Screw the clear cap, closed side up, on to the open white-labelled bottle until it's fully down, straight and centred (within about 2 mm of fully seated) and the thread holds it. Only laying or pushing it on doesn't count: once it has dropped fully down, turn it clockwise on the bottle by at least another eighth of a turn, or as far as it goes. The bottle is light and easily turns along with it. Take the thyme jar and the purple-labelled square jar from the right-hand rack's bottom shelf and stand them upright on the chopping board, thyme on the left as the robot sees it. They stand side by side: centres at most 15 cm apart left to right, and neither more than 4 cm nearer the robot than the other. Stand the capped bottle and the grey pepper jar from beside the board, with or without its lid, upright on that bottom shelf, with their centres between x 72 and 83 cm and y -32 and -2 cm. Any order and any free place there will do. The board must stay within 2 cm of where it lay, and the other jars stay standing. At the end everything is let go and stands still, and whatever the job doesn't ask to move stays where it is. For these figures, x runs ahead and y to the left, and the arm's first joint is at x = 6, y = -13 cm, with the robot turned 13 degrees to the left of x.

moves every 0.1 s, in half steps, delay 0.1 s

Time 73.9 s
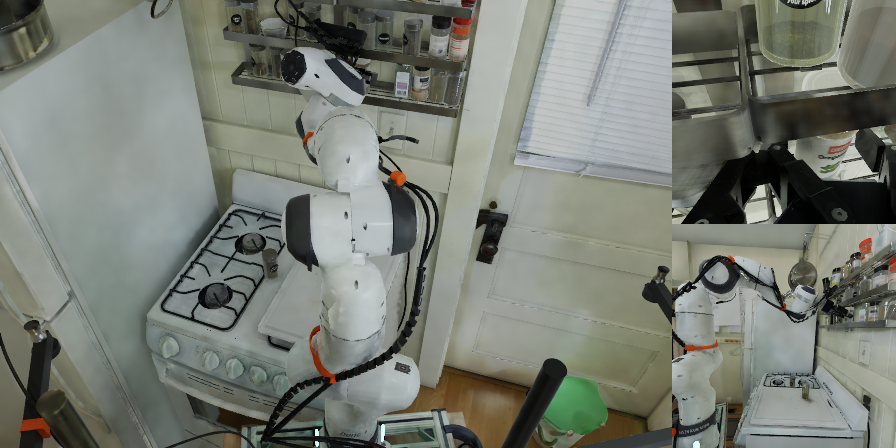C543 R510672572544543579588500452059e499653404

R457460418
R465468423
R495478419
R527488417501498497500
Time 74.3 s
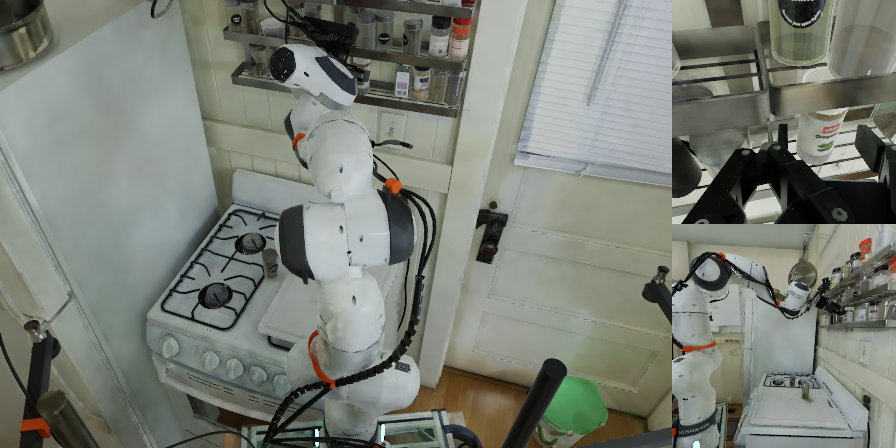C543 R504666563543542580588500452059e498652396

R539496428
R557502436504494499500
R564508448506492498500
R565512457506492498500
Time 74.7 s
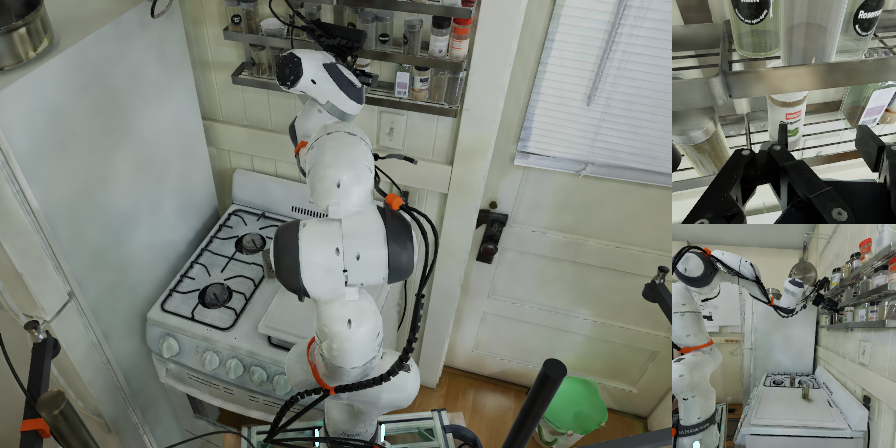C543 R512665554543541580588500453059e497651388

R546512468504494499500
R535508474504494499500
R526506478504494499500
R527504479503494497500
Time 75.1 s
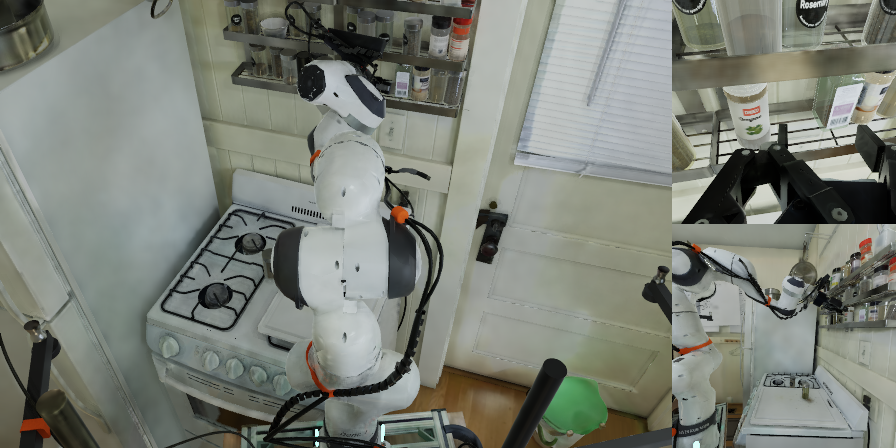C543 R520667551542540582589500454059e498651383

R525502482503494497500
R522500483503494497500
R516500486504494499500
R514500486504494499500
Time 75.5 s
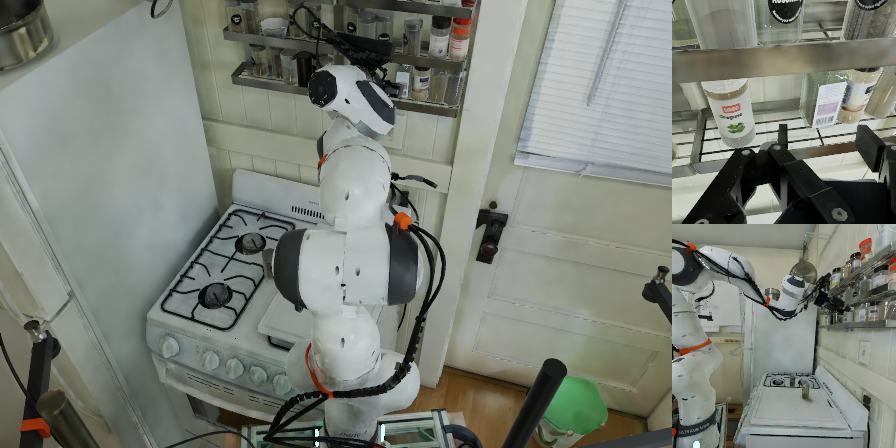C543 R525668549541539582589500455059e498651381

R513500489504494499500
R513500489
R509498490
R504498492
